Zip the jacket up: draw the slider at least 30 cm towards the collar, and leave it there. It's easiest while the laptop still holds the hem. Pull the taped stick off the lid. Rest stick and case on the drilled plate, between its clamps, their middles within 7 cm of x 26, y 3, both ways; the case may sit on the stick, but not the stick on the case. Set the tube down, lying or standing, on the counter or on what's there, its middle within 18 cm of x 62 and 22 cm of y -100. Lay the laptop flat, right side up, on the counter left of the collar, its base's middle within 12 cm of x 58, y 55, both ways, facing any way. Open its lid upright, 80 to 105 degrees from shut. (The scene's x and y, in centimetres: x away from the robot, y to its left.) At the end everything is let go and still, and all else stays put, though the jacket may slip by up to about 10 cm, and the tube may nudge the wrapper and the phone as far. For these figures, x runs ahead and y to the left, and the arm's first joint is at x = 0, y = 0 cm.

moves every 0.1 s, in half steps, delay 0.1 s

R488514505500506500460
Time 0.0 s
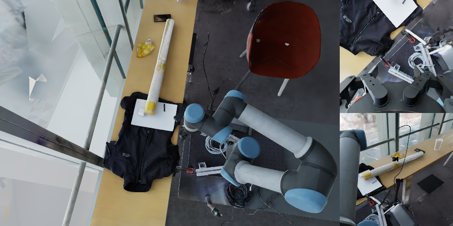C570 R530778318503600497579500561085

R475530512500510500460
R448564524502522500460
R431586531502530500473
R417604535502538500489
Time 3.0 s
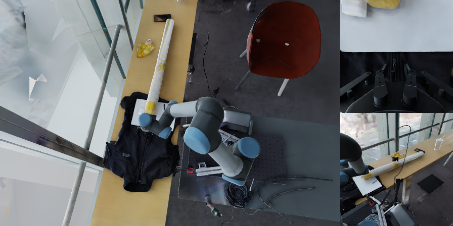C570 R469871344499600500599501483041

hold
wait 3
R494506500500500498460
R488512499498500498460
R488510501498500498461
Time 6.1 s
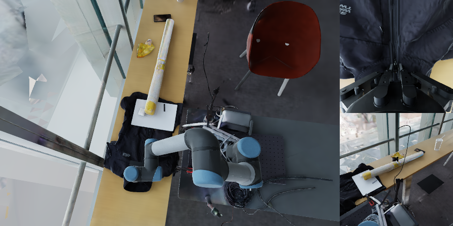C570 R455868268501600500598499482012

R495500467
R497498484
R497498490
R498498496
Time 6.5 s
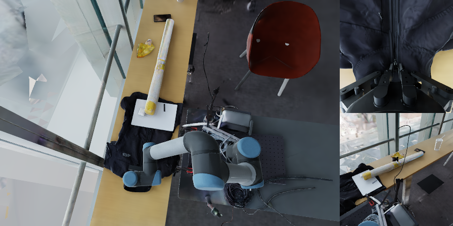C570 R454868264501600500598499482012

R498498496
hold
hold
hold
hold
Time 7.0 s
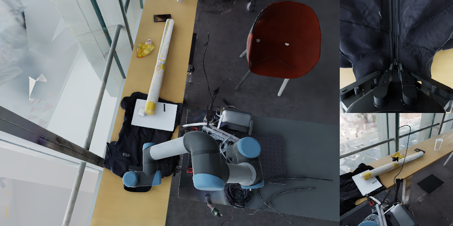C570 R454868264501600500598499482012

hold
R498498500500500502540
R498498500500500502540
R500484504500500500540
R502470506500500500540
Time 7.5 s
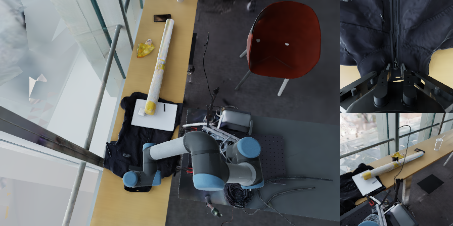C570 R454868264501600500598499482037

R501438516500500500540
R502416522502500502535
R507422559510498499522
R511444587520498498509
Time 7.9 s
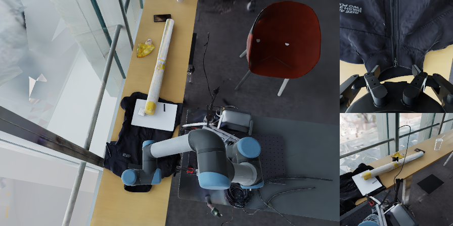C570 R455856268501600501598500482085

R516474624529500494500
R519484636533500495500
R520492646535500495500
R520490646537500495500
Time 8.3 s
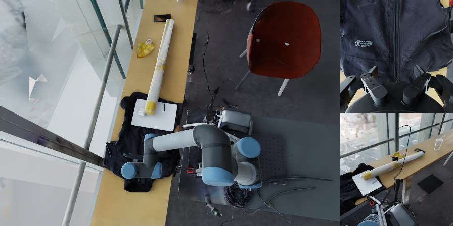C570 R457852291504598520598499483085

R520490646537500493500
R520490646537500493500
R523492644537500493500
R523494644537500495500
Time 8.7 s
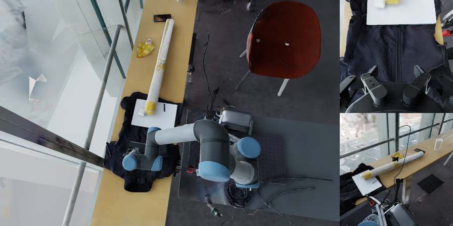C570 R460851317508590542598500482085

R523496644537500493500
R523496644537500493500
R524498644537500493500
R524498644535500493500
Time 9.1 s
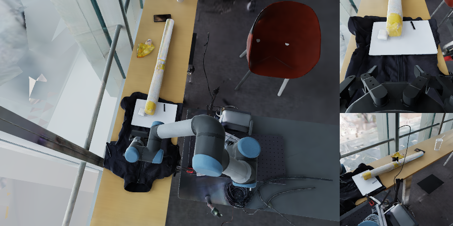C570 R464849342511578562598500482085

R525502640531500492500
R525506634529500492500
R523520616518500495500
R522532604510500497500
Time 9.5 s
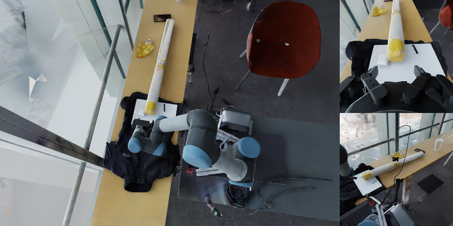C570 R467849366513565575598500483085

R518532572
R514524551
R506510523
R505506510
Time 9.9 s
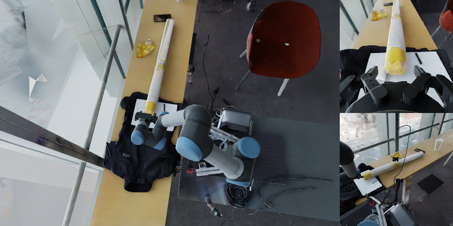C570 R469854377513564575598500483085

R504502502
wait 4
R503512512
R506522523
R509536541
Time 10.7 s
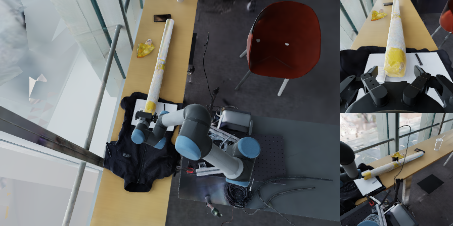C570 R470856378514564575598500483085

R508542549
R508542551
R506538545
R504526530
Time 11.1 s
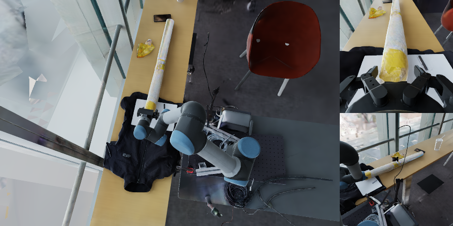C570 R471863387514564575598500483085

R502518522
R499506510
R500502506
hold
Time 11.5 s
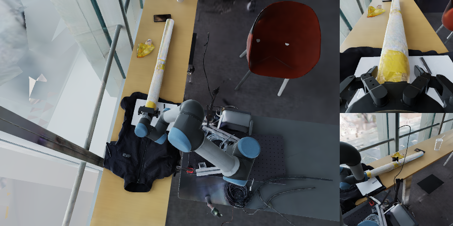C570 R472865389514564575598499483085

hold
R498500500500502500460
R498500500500502500460
R498500500500502500460
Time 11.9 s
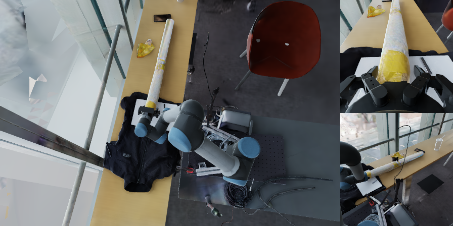C570 R472865389514564575598500482067

R498500500500500500460
R500500500500500500460
R500502500500500500460
R500502498500500500460
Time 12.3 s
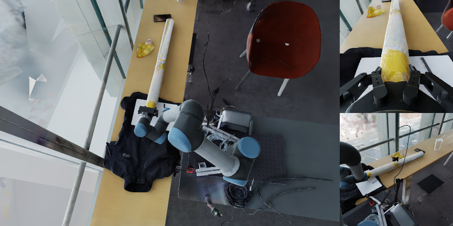C570 R472865389514564575598500482055

R500502498500500500460
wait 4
R502496500
R502492502
R504484504500504500490
R504478506500506500490
R505476510500510500490
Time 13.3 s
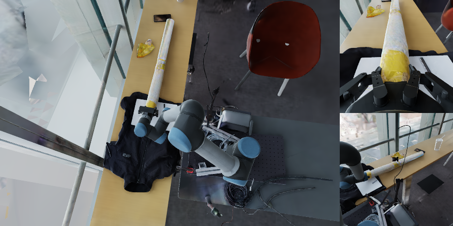C570 R472864389516565575598499480055

R503480514502512500490
R503482516502512502490
R501482516504510502490
R501484514502506502490
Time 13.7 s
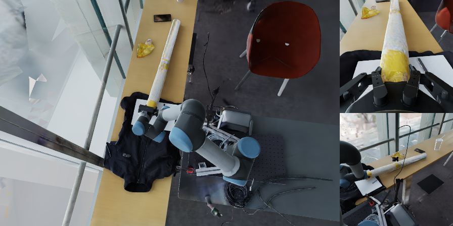C570 R473863391521565573597498474055

R499484512502504502490
R499486510
R497484508
R497486508
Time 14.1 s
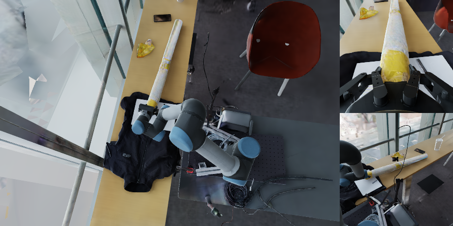C570 R474863391521565573596498473055

R497484508
R498488506
R498492504
R500496502
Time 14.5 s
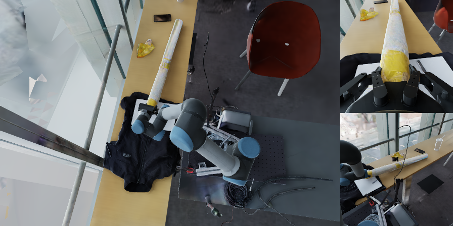C570 R473862392521565573596499473055

hold
hold
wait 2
R503500514
R506500529
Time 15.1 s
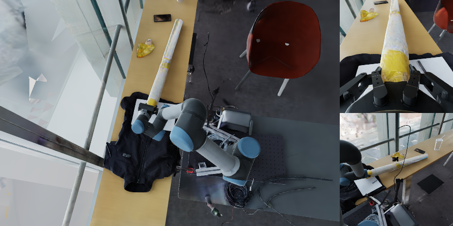C570 R473861392521564573596500473055

R511502561
R514506579
R516508596
R516508596
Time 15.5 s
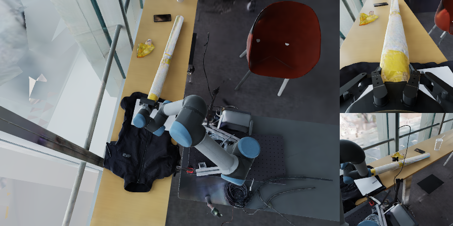C570 R476860406521564574596500472055

R518510596
R516510596
R517512594
R516512596
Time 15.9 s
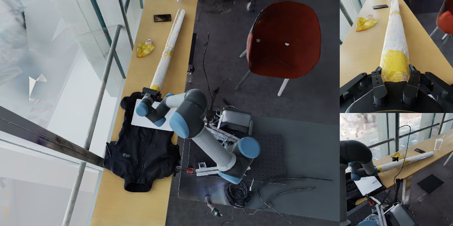C570 R479860423521564574596500472055

R515518583
R512524571
R506528545
R504526530
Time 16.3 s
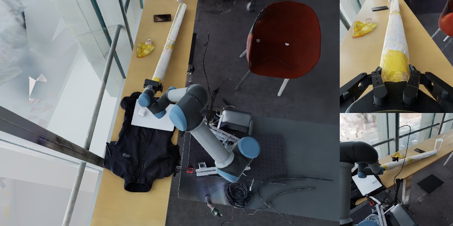C570 R481862437521564574596500472055

R501520512
R500514504
R500510498
R500510498
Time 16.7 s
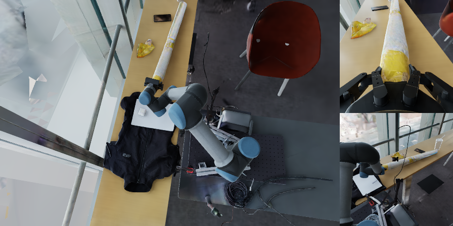C570 R481864439521564574596500472055

R500508498
R498506498
hold
hold
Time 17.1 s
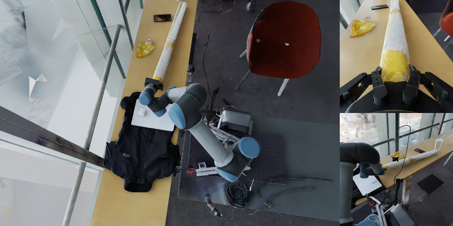C570 R481865439521564573596500473055

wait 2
R500502498500500500531
R500502498500500500531
R495490484500500500531
R492478471500500500523
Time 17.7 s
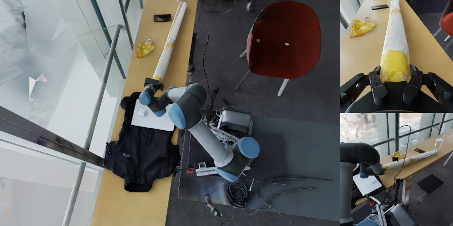C570 R481865438521564573596500473075

R484452445500500500510
R482434430
R473432416492502503500
R469442415481502507500
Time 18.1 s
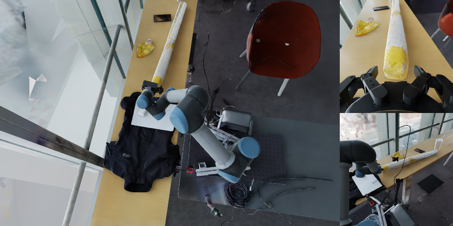C570 R478856426521566573596499473085

R457468410459500513500
R451486406443498515500
R446500403432498521500
R443496405432500521500
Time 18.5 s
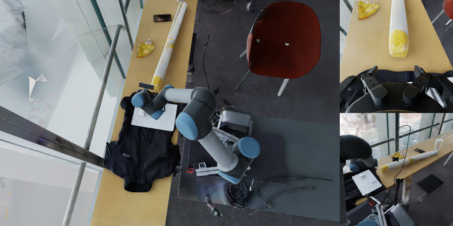C570 R469854409514587548597498474085

R445498407432500521500
R445498409434500519500
R456514420449500516500
R463526431461500511500
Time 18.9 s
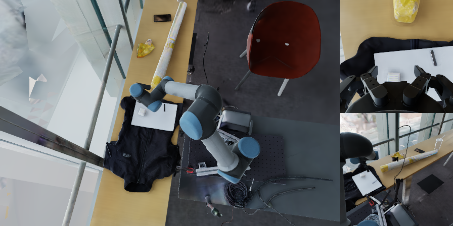C570 R459856392503600509597499475085

R480548446479500506500
R485558457492500503500
R494550471
R498536480
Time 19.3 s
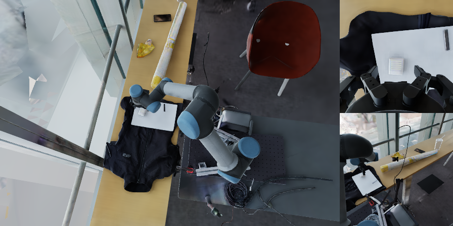C570 R456865383500600500597500475085

R503516492
R504508496
hold
hold
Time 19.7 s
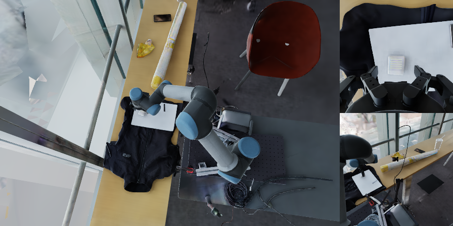C570 R456867382500600500597500475085

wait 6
R502508506500510500500
R503518510500518500500
R503526508500516500500
R502526504
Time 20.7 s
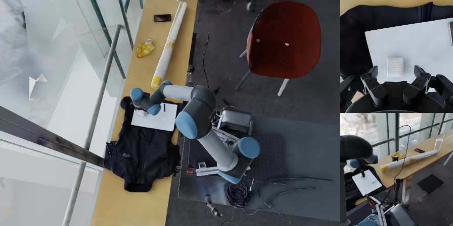C570 R457869383500600500595500468085

R500516502
R500510502
hold
hold
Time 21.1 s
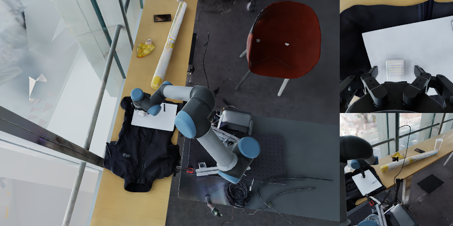C570 R457871383500600500595500467085

hold
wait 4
R500500500500498500460
R500500500500498500460
R500500500500500500460
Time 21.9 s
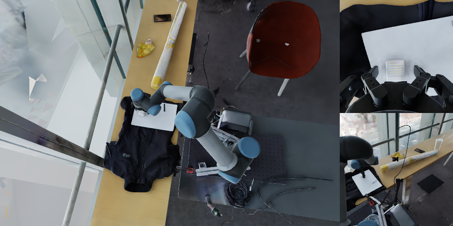C570 R457872383500600500595500468067

R500500500500500500460
R500500500500500500460
R500500500500500500460
R500500500500500500460
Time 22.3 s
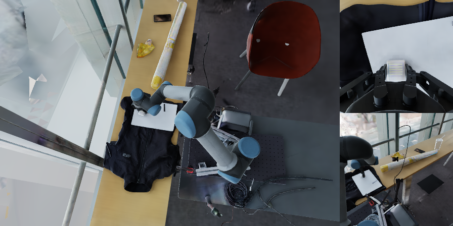C570 R457872383500600500595500468040

R500500500500500500460
R500500500500500500460
hold
hold
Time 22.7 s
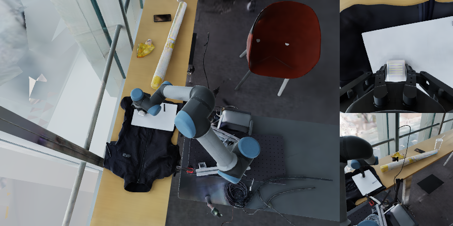C570 R457872383500600500595500468040

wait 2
R504472496
R506444495
R538412473
R566400451
R590394433
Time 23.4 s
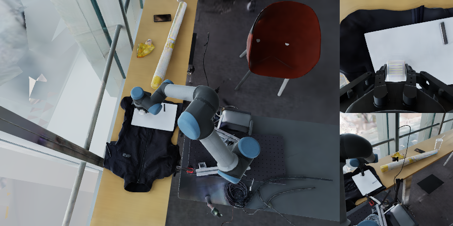C570 R462860379501600500595500468040

R590392433
R596412431500498500490
R602428428
R611458421500494500490
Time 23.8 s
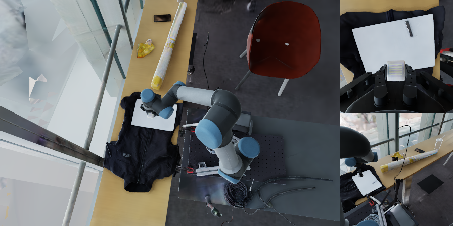C570 R479844367501600500595499468040

R615474415500492500490
R621492411500490500490
R621498411500490502490
R623502412502492502490
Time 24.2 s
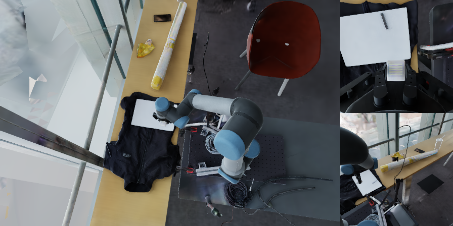C570 R501842351501600499596499473040

R621504411502490502490
R621504411500492500490
R621504411500490500490
R621506411500492500490
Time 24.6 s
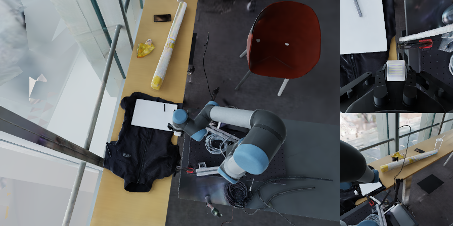C570 R523843335501600499598499478040

R619508413502490502490
R602524426500494502490
R588538435
R564554453
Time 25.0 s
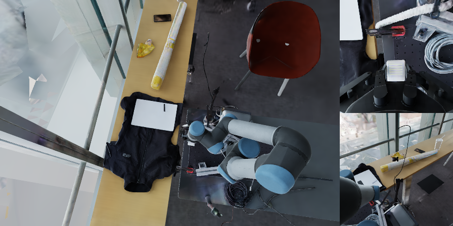C570 R542847321501600500598499482040

R549560464
R524552482
R511544491
R500526498
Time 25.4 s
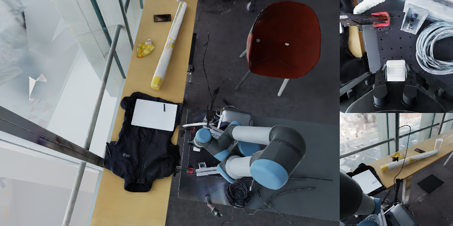C570 R548856317500600500598500482040

R502520496
R502508496
R502504496
hold
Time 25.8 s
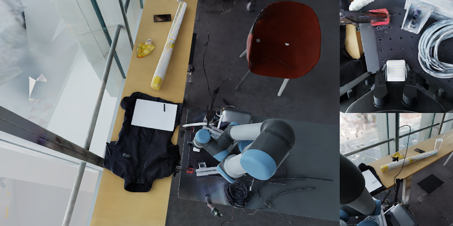C570 R548858317500600500598500482040

hold
hold
R500500498500498500518
R500500498500498500518
R500484498500498500518
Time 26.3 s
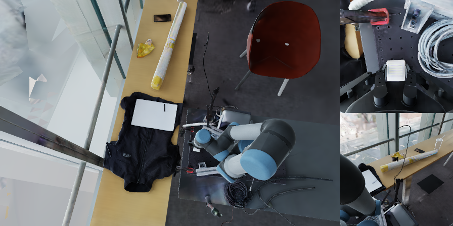C570 R548859317500600500599500483046

R500468500500500500512
R489434517
R477412532
R453404564502496500500
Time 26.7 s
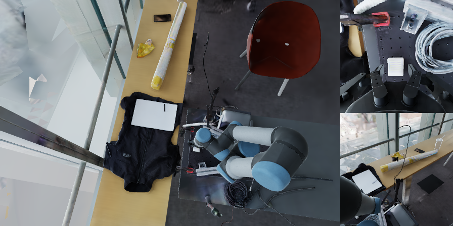C570 R547849319501600499599499483058

R439416583502494500500
R423452608504490500500
R418478618506488500500
R412500625506486500500
